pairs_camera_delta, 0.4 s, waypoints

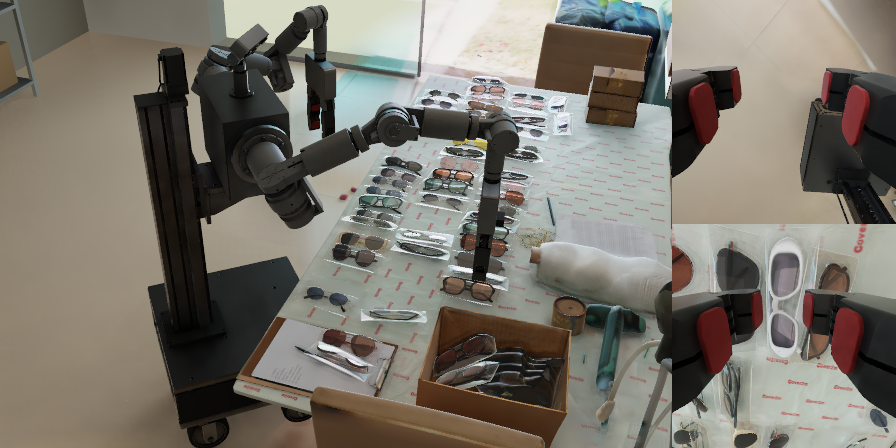R 401 123 2081, 0 83 56, -23 55 -80, 59. L -55 -334 2757, 0 83 56, 37 53 -77, 106. Base. Head -40 40. Camera 1324, 0 -83 -56

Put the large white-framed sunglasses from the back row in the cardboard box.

R: position x=+2 y=+10 z=+11 rotation rx=+0.3 ry=+0.0 rz=-0.5 grip=-9 | L: position x=+0 y=+0 z=+0 rotation rx=+0.0 ry=+0.0 rz=+0.1 | head pan=+0.1 tilt=+0.0
